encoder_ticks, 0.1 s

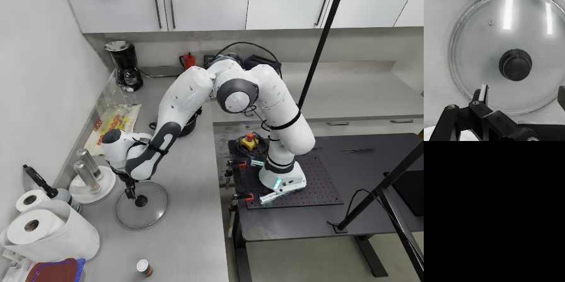R joints 5 35 0 -103 -1 139 3, 651 59 128, 0 0 -100, -7 100 0, 80. Camera 347 608 983, -5 -70 -72, -100 7 0
2109,2448,2042,872,2039,3632,2083,80

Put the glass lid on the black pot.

2108,2459,2044,871,2039,3644,2083,80
